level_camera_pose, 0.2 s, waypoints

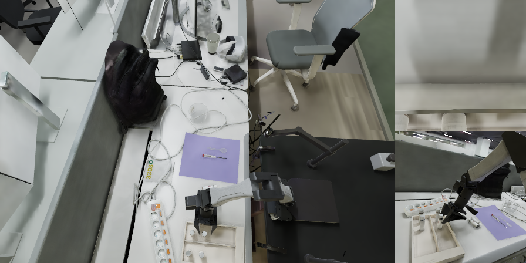R 42 1092 32, 0 89 -46, 100 -3 -6, 52. Camera 1155, 0 89 45, 100 0 0
R510773258500589454600497494052

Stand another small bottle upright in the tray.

R509771259498589454600499494052
